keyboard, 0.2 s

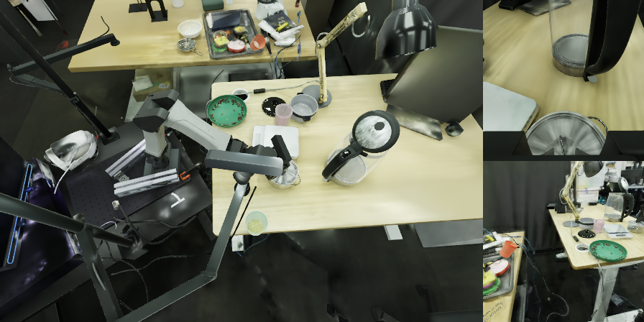R 146 758 357, 83 50 25, 29 1 -96, 25. Camera 831, 0 89 46, 100 0 0

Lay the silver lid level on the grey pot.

> r2 i1 e1 j1
